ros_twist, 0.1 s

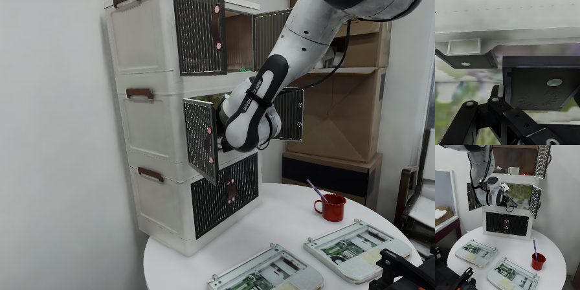R 833 73 339, 78 15 -61, -19 98 0, 74. Camera 18 501 580, 82 -50 -26, -53 -84 -6

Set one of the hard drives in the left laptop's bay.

twist: {linear: {x: -0.115, y: -0.048, z: 0.034}, angular: {x: -0.03, y: 0.15, z: 0.11}}
gripper: {position: 0.034}
